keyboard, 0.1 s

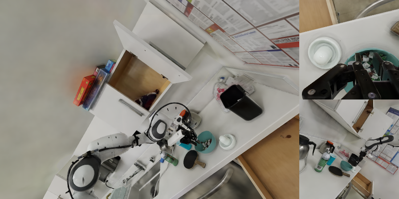R -151 478 727, 4 100 -5, -89 6 46, 25. Camera 637, -13 9 99, 57 82 0

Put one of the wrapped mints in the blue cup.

> d4 f4 w6 k1
